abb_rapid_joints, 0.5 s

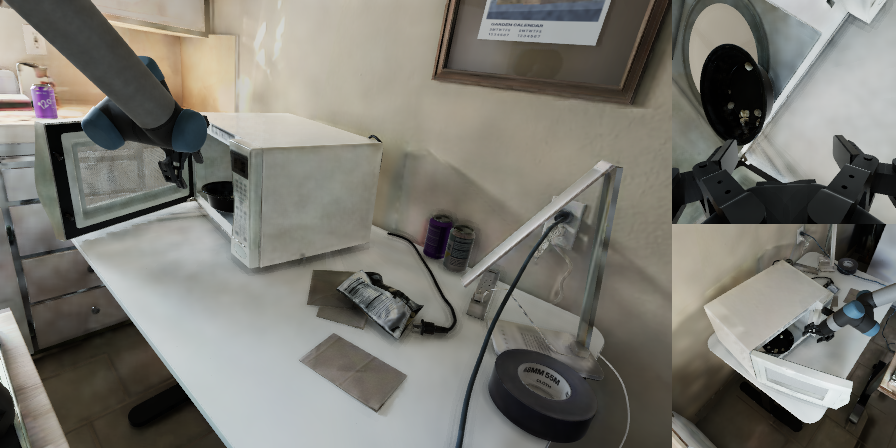R joints -157 -72 114 -164 -88 85, 532 381 199, 48 23 -85, -74 -42 -53, 85. Camera 51 -521 490, 71 59 -38, 67 -73 11
MoveAbsJ [-156.9,-72.3,113.7,-163.5,-88.3,84.7], vmax, fine, tool0;
g_MoveTo 85.0;

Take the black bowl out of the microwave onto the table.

MoveAbsJ [-152.8,-51.2,104.4,-186.3,-99.0,100.6], vmax, fine, tool0;
